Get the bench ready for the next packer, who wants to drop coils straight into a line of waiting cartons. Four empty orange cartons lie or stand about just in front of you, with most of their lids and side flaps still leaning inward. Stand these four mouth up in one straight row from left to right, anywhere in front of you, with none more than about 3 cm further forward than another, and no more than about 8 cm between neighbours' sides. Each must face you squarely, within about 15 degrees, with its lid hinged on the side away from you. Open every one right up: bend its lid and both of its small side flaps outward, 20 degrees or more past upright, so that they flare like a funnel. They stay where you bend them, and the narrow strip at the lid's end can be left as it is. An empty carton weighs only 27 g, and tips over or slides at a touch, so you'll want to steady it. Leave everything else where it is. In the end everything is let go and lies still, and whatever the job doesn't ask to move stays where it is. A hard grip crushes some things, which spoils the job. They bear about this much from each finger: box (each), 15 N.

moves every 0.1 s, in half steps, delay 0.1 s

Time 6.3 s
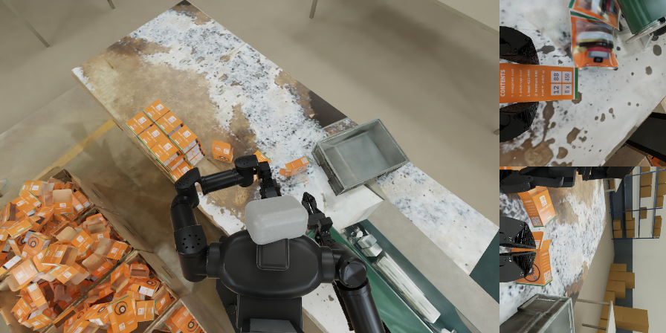C568 R564780331481526595598500520002e596733190 L530808321520589459403514483047e437739317

L520488526538536479500
L518490525538536479500
L518490525540534479500
L518490523540534479500
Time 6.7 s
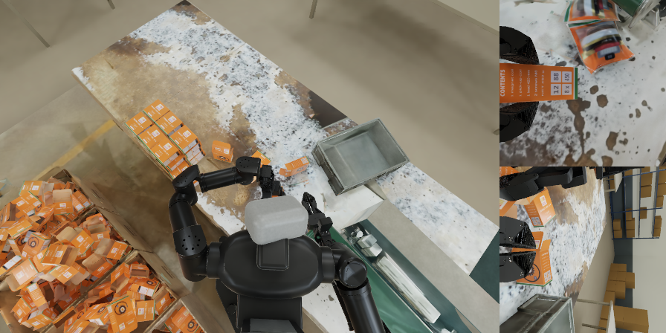C568 R564780331481526595598500520002e596733190 L535805326527594480406530514047e436736319

L520490521540534479500
L518490523540534479500
L518490521538534479500
L520492523539534481500e483506489
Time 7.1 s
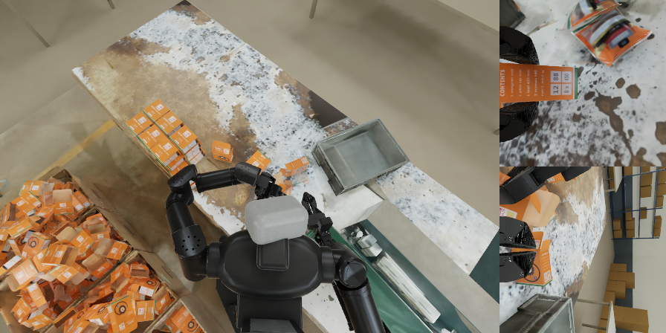C568 R564780331481526595598500520002e596733190 L540804332540592500419536547047e433734319

L522492522541534481500e481510487
L524490520538534477500
L522492520538534479500
L520494525539532481500
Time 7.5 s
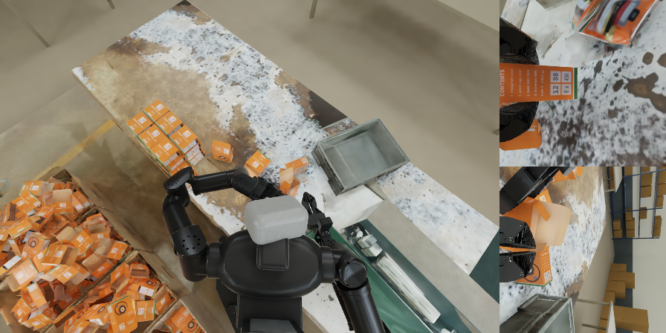C568 R564780331481526595598500520002e596733190 L545802337556582514440528575047e429735316

L524496520538534479500
L524496522538534479500
L526498522539532481500
L528498526539532481500
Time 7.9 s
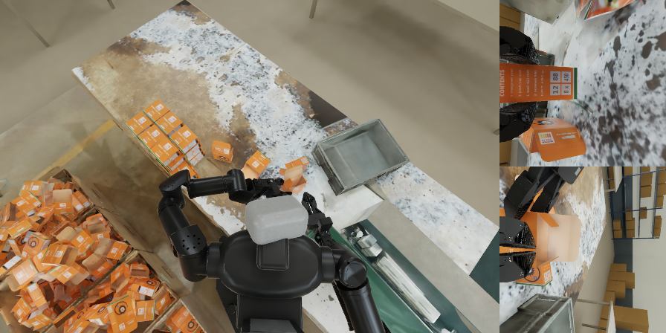C568 R564780331481526595598500520002e596733190 L551799343573566521465510593046e424735314

L520504521529526486500
L511508517521518490500
L507504509512508495500
L500504502
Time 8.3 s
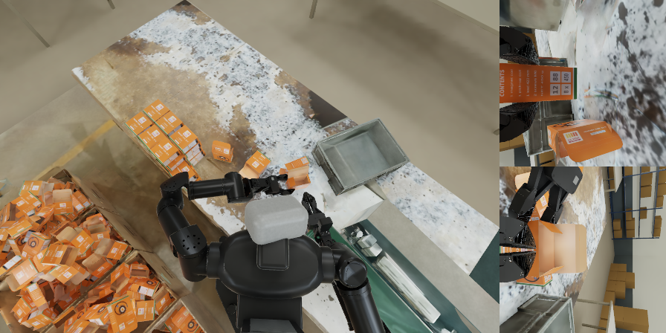C568 R564780331481526595598500520002e596734190 L555799348582554520481493598046e424736313

hold
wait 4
R497510514504500500500
R494518531508500501500
R491520545508498503500
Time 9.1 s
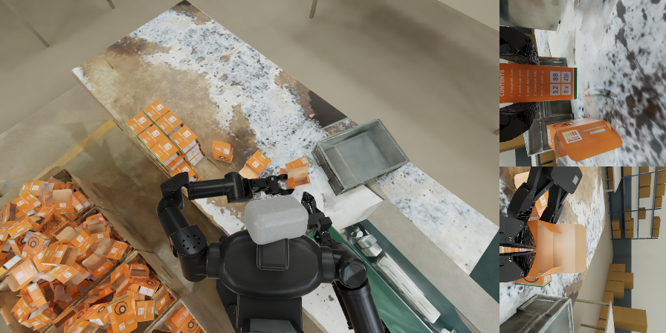C568 R564781333481524595598499520002e596736192 L555799348582554520481492598046e424736313

R488516553508498503500
R488506553506500502500
R488500551
R493496541e509530533
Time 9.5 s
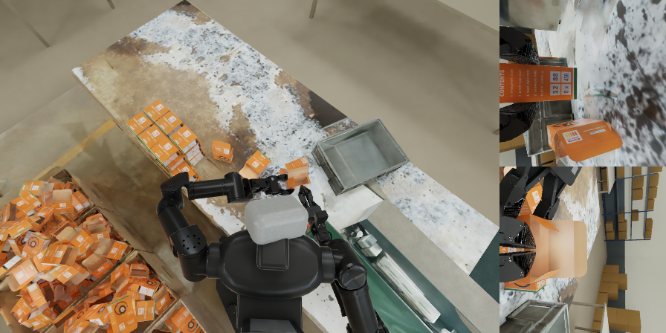C568 R561785342479520596598500521002e595746199 L555799348582554520481492598046e424736313

R494496531e510522527
R495498514
R498498506
hold
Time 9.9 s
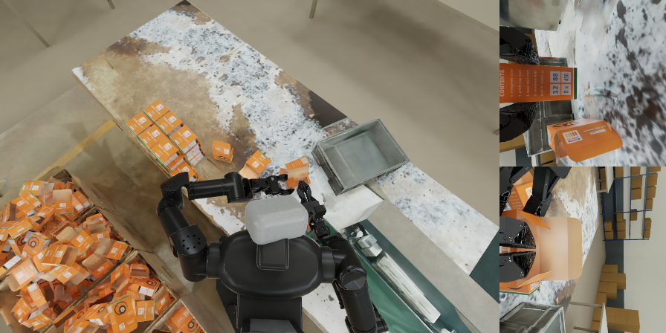C568 R561784347480519596598500521002e596750203 L555799348582554520481492598046e424736313

hold
R498496502500500500540
R498494502500500500540
R496488506498500498540
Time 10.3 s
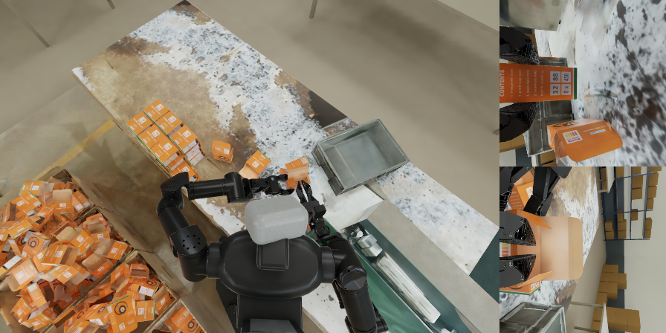C568 R561784347480520596598500521020e596750203 L555799348582554520481492598046e424736313

R495486508496500498540
R492482525498500500540
R491484537498500500540
R490484547500500500527
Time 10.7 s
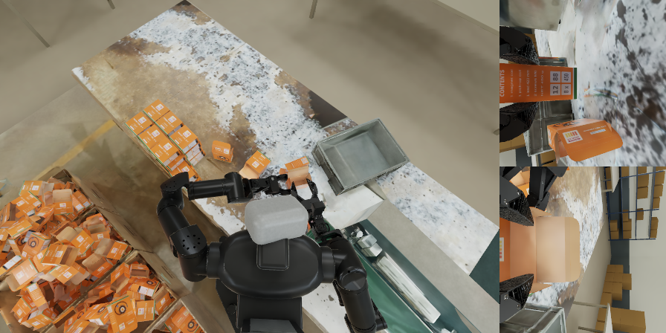C568 R559784350480524595598500521071e596752206 L555799348582554520481492598046e424736313

R490484553504500500515
R491490545504500502506
R493496535
R495498518
